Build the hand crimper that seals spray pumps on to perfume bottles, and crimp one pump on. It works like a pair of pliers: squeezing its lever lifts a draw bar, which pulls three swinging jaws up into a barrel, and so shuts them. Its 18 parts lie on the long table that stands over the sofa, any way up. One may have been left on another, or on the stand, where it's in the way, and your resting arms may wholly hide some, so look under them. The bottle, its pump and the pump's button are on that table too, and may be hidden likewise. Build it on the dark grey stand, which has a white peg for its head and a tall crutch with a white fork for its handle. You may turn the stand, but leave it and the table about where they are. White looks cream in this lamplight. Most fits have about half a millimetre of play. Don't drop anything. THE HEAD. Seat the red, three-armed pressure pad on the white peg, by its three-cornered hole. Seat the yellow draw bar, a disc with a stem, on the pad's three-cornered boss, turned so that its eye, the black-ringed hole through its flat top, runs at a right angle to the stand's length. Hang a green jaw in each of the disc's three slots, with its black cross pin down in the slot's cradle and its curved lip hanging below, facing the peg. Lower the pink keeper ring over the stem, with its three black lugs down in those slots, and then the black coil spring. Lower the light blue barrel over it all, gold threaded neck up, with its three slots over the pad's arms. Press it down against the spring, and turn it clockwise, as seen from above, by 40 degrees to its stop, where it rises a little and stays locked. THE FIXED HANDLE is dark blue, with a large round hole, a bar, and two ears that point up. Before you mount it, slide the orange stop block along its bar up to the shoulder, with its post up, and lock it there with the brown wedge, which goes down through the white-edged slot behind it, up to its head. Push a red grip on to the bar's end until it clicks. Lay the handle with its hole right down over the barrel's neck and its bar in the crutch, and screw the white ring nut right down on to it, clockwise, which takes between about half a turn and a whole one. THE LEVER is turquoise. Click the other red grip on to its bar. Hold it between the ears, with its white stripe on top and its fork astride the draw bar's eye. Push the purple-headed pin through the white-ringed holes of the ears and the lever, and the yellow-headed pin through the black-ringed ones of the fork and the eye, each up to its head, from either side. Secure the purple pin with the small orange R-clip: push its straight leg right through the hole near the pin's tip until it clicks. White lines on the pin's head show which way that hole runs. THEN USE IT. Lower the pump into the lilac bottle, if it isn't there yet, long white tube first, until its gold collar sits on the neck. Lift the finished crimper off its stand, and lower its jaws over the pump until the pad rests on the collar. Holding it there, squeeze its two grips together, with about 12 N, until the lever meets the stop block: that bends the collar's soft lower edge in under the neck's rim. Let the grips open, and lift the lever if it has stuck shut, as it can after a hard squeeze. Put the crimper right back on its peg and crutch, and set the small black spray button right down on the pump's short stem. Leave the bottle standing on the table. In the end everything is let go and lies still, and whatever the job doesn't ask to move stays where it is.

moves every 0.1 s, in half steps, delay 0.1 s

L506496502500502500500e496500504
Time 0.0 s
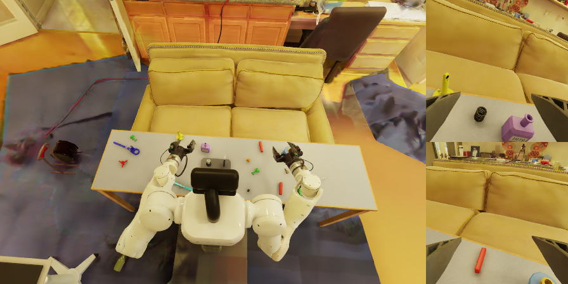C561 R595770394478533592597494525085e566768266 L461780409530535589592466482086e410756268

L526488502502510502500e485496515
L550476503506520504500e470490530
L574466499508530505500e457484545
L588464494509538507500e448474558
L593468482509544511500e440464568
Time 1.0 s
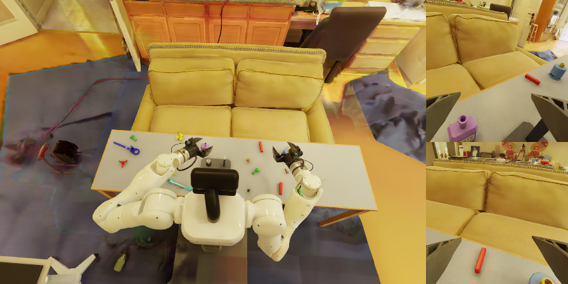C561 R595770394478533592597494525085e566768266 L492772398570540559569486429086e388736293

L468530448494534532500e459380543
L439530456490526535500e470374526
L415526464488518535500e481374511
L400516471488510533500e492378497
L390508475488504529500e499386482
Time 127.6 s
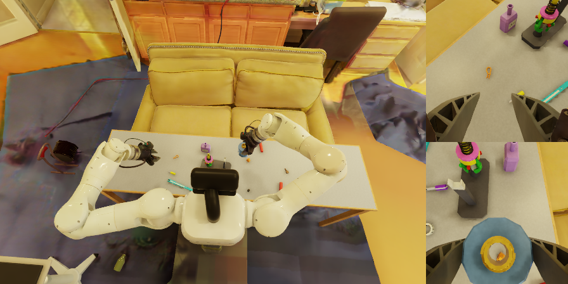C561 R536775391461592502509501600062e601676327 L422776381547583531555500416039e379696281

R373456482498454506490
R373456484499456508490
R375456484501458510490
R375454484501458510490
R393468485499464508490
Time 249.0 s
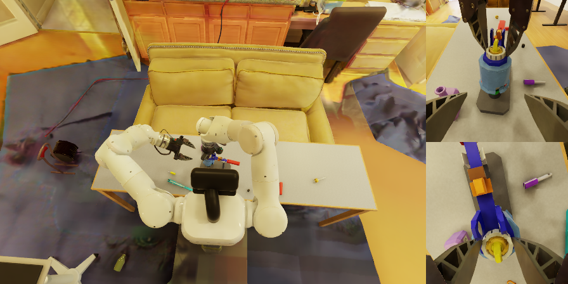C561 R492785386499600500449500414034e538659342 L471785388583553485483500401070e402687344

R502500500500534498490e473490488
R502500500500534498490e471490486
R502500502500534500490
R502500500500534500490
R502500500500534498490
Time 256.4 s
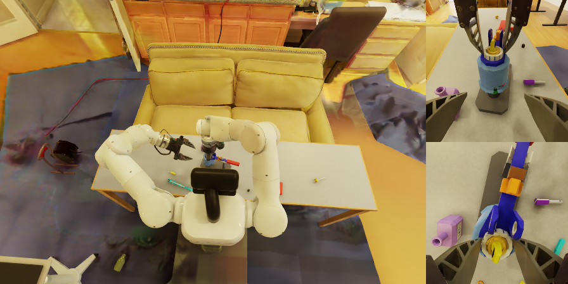C561 R492785387499600501493501400033e540661344 L471785388583553485483500401070e402687344

hold
hold
hold
R500500500500500500514
R500500500500500500508
R500500500500500500505
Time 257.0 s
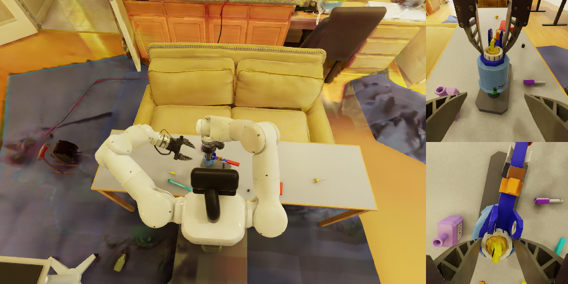C561 R492785387499600501492501400038e540661344 L471785388583553485483500401070e402687344

hold
hold
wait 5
R500468500 L483518479502502504472
R500436500 L467534458505506508472
R514432501502518504500 L450548437503510512485
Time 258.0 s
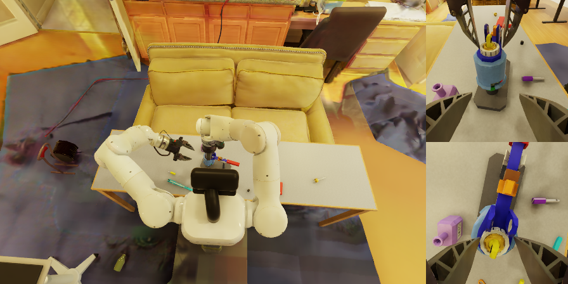C561 R493781386499600500492500400041e541659343 L468787385582555485481501402051e401687343

R528446496502538506500 L443554428505512516500
R542470491502552506500e534458462 L437550420505514516500
R547486489505560508500e525458458 L434540414503516516500e461498453
R559494490505564508500 L437542420503514516500e459506453
R559494488503564510500 L447544429503512512500
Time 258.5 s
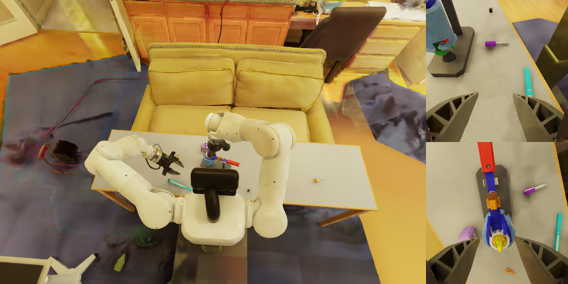C561 R501771385493600504450500413041e549649334 L451801365570568477468501405043e395686336

R557496486501562510500 L460550445501510508500
R557498488501564510500e511470457 L471556460500508506500
R557498488501564510500e511472459 L485536479
R559498488499564510500 L496510494e487516487
R557498488497564514500 Le487512483
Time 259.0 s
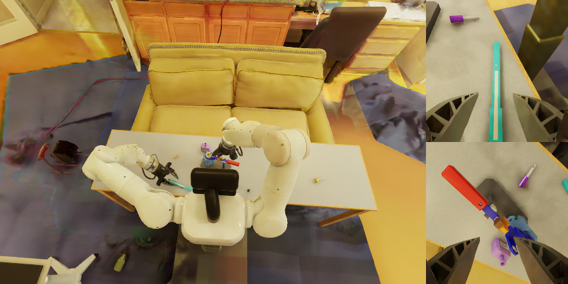C561 R514770382487598511410493457041e555642324 L443811354563572473461500408043e392689333

R557500490497564514500
R557500488497562514500
R555500486495562516500
R555500488493564516500
R555500488493562516500
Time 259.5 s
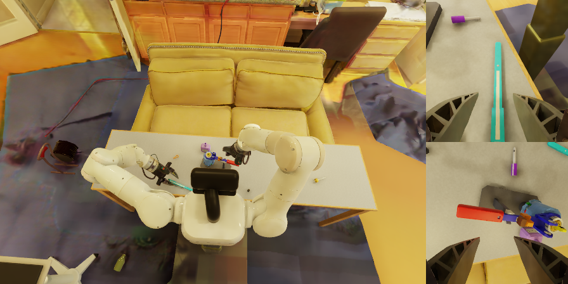C561 R528770378479596517405476521041e563639315 L443811354564572473461500408043e390691331

R555500488493562518500e552502470 Le491508489
R555500488493562520500e556504468 Le489510487
R553500486491562521500
R553500486489562521500
R553500488489562523500
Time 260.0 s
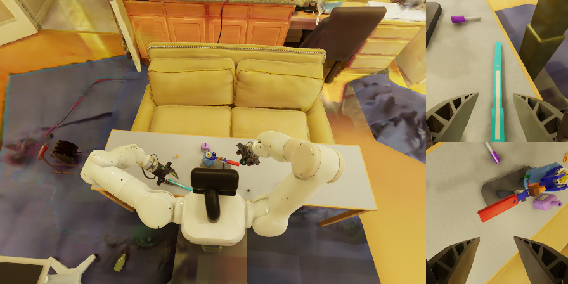C561 R540770376473594523434465566041e573639309 L443811354564572473461500408043e389692329

R555500488489560523500
R555500488487560523500
R553500488486560525500
R553504490486560525500e546518467
R558506492486560525500e546520469
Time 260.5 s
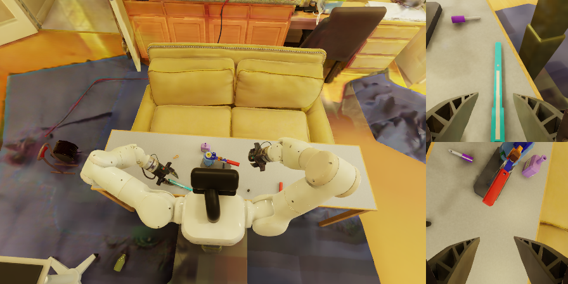C561 R553770372467590529488466593041e583641301 L443811354564572473461500408043e389692329

R555508490486558527500
R557512490484558527500 Le493506490
R555516490482558527500 Le493506490
R558518492482556527500
R554518492484552527500
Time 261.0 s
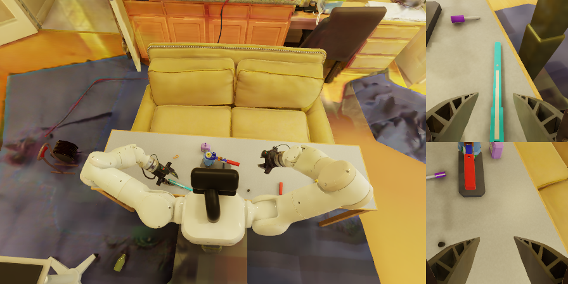C561 R565773370461585534545485588041e592646296 L443811354564572473461500408043e388693328

R554516492486550525500
R532508494491530515500
R514502499498508502500
hold
hold
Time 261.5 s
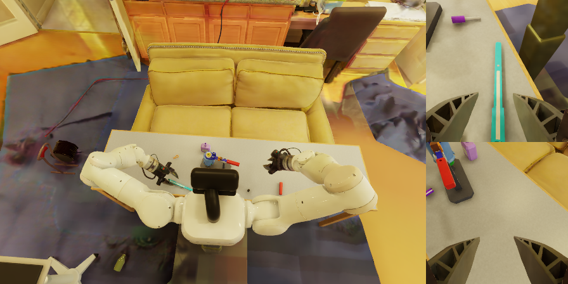C561 R573776368459583538568501573041e597650294 L443811354564572473461500408043e389693329

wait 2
L510514495500500500487
L517524491500500500487
L519524491498500500494
L518518493
L514514495
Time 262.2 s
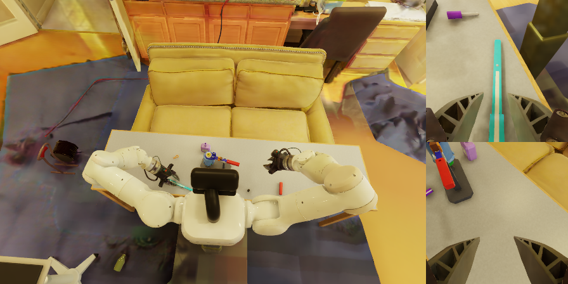C561 R573776369459583538568500573041e597650293 L446816353564572473461500408031e389694330

L512510495
L512510495
L512510495
L512510493
L512508495e513496517
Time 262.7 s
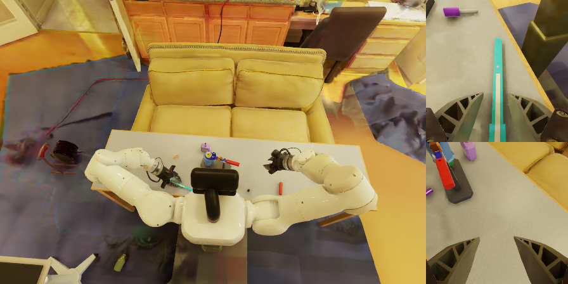C561 R573776369459583538568500573041e597650293 L449819352563573473462500408031e391696333

L508504497e511494515
hold
L500498500502500500470
L502498500502500498470
L502498500500500498484
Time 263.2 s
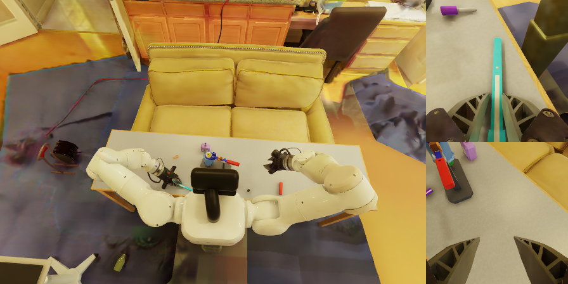C561 R573776369459583538568500573041e597650293 L449820351563573473461500408014e392695334

L502500500500500500490
L500500500500500500489
L500500500500500500489
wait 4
R513520485507522489505 L500470500
R528538468513546477505 L500438500
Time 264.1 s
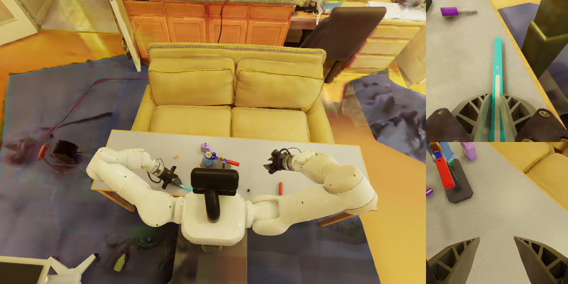C561 R575776369462583541571497570041e597650293 L449819351563572473461500408012e391695333

R526558436511556483500 L504420504
R531568428513560491500 L504416502
R538584415513564507500 L504450502
R546594407515564519500 L504484502
R554596404526560522500
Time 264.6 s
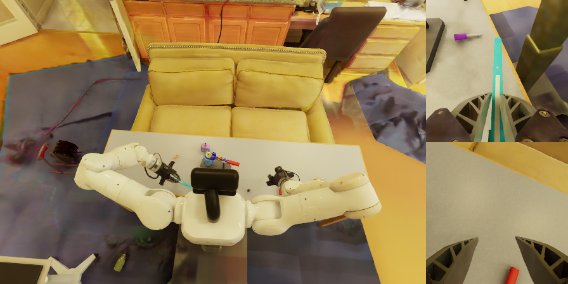C561 R587792357498576565596483523045e604660290 L449803352563573473461500408012e387687324

R554592410534552524500
R549582419537542518500
R542568433543534511500
R519542459524518506500
R505522480
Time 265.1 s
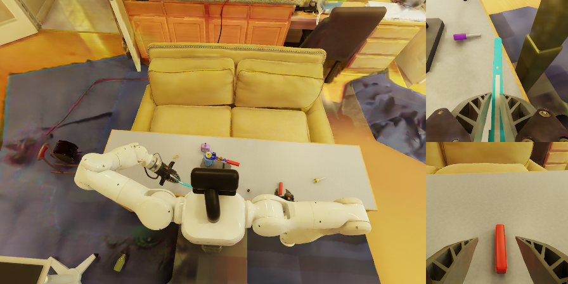C561 R599809340516550585598500481045e620697283 L449803352564572473461500408012e387687324

hold
hold
hold
R501514514500502502488
R504524524500502502488
